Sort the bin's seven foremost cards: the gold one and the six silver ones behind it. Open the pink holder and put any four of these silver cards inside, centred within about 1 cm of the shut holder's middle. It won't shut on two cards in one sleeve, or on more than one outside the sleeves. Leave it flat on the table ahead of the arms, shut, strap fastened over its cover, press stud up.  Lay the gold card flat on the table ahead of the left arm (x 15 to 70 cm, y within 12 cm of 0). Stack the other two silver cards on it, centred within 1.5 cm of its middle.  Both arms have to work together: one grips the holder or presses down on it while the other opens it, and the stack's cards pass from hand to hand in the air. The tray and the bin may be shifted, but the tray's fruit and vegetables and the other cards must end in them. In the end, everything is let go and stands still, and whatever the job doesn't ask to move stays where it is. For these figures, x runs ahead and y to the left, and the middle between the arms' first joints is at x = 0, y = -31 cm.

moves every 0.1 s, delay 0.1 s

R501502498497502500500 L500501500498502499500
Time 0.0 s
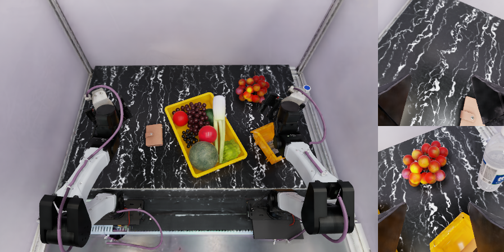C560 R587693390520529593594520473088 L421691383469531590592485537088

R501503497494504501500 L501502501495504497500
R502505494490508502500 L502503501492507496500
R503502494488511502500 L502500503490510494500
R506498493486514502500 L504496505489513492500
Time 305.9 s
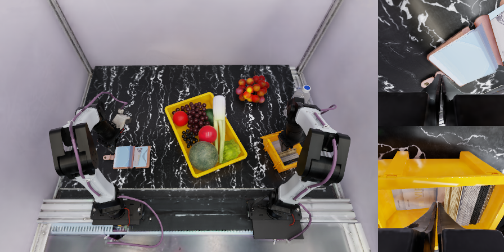C560 R602727353529595492536482409000 L416733357520598502583484447000

R500497498
R500497498
R500498498
R500498498
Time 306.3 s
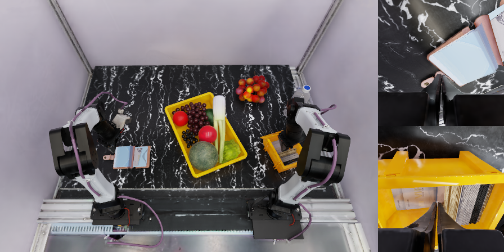C560 R602727353529595492536481408000 L416733357520598502583484447000

R500498498
hold
hold
hold
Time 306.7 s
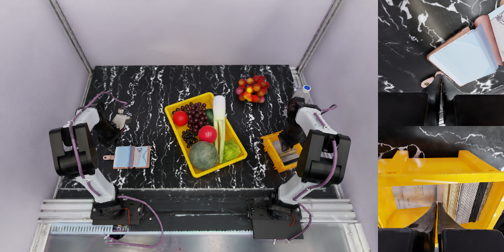C560 R602726353529595492535482408000 L416733357520598502583484447000

hold
R499502506502501501500
R497503514505502502500
R494504522508503504500
R492504531511504505500
R490507537515504506500
R488511540516504507500
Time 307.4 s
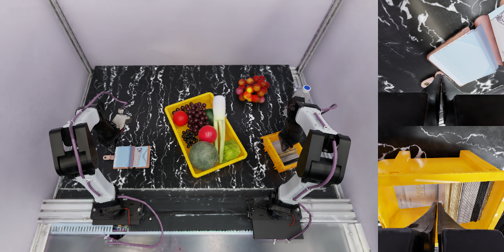C560 R602726354529596494534484407000 L416733357520598502583484447000

R488517539517503508500
R488521537517502509500
R488523531515501508500
R489524524512500508500
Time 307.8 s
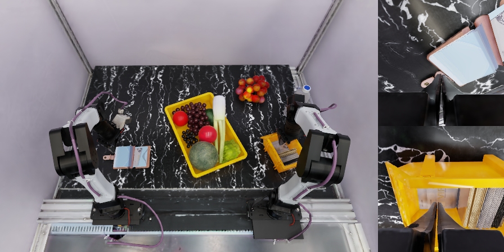C560 R600728362526596506532497405000 L416733357520598502583484447000

R491522519509500507500
R492521516507500506500
R493518513505500506500
R493516511504500505500
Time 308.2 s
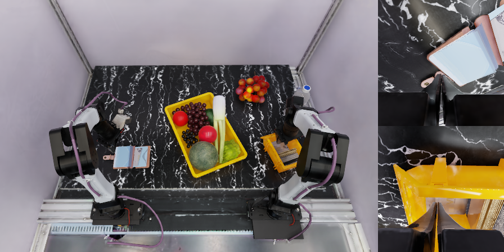C560 R599730364525596510533502405000 L416733357520598502583484447000

R493513510504500505500
R493513509503500505500
R493513508503500505500
R493513508503500505500
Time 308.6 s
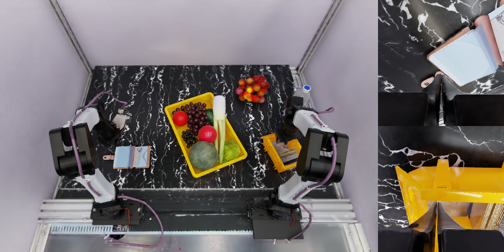C560 R599731365524596511533503406000 L416733357520598502583484447000

R494511507503501505500
R496506507503501503500
R498501507503501502500
R500499504
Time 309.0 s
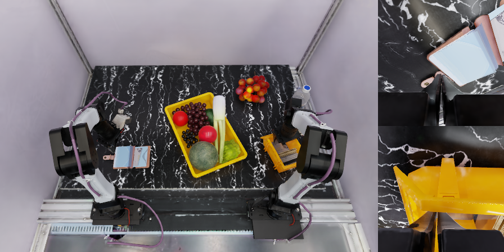C560 R598734366520597513532505405000 L416733357520598502583484447000

hold
hold
R501502499
R501504499
